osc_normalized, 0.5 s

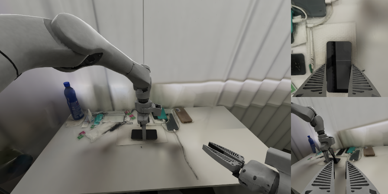R 171 -237 178, 82 52 -23, 46 -84 -27, 35. L 386 17 25, 0 -1 -100, -100 1 0, 71. Base. Camera -115 22 588, 85 -2 -52, -2 -100 0

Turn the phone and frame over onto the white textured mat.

[-0.034, -0.059, -0.002, -0.104, -0.021, -0.020, 0.40, -0.001, 0.001, -0.022, -0.001, 0.004, 0.007, -0.02, 0.000, 0.000, 0.000]
